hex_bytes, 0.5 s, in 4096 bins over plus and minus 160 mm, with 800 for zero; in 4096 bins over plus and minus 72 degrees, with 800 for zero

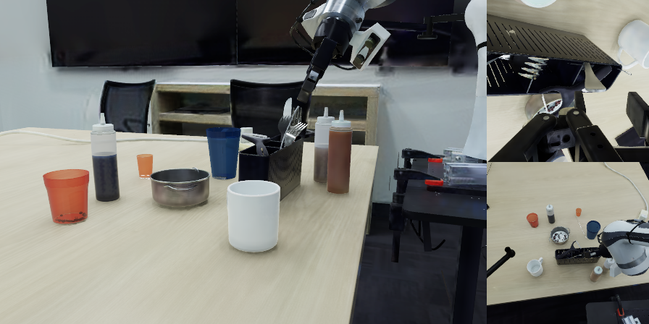R 126 42 861, -42 78 -46, 7 -48 -88, 40. Camera 257, 0 21 98, 100 0 0

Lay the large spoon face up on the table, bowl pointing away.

7F280685B8018058038B2
